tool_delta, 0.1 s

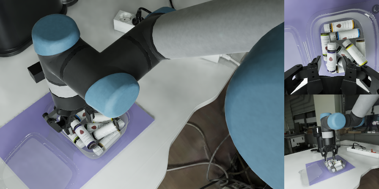R -142 730 423, 0 100 0, 79 0 62, 45. Camera 812, 0 83 56, 100 0 0

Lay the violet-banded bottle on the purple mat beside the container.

R498499520500499500493
